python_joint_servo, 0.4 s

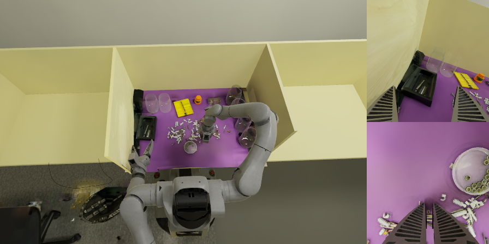R joints 48 -30 -147 -107 2 15 43, 426 -145 14, -1 0 -100, 19 98 0, 13. L joints 142 -18 -10 -168 -17 31 -11, 348 265 157, 92 1 -39, 14 -94 30, 119. Camera -121 33 1352, 46 -2 -89, -4 -100 0
right.servo_j([0.831, -0.516, -2.560, -1.873, 0.028, 0.257, 0.752])
right.gripper.move(0.013)
left.servo_j([2.480, -0.316, -0.176, -2.925, -0.297, 0.547, -0.194])
left.gripper.move(0.119)

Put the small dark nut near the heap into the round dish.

right.servo_j([0.827, -0.514, -2.560, -1.861, 0.031, 0.265, 0.748])
right.gripper.move(0.003)
